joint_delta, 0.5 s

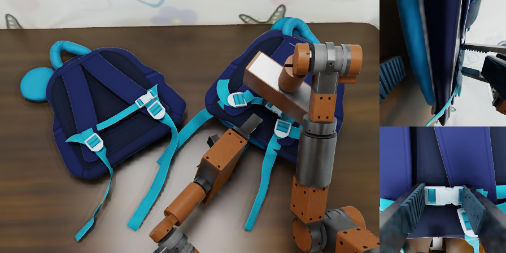R joints 128 -109 -91 -95 -24 123 36, 447 -183 100, 17 -7 -98, -64 -77 -6, 41. L joints -69 -109 144 -95 47 22 -110, 396 -122 72, 73 -63 -26, 20 -16 97, 88. Camera 61 9 957, 37 -1 -93, -2 -100 0

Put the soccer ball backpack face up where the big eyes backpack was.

R514499502499497512497492 L479454458566498444515459
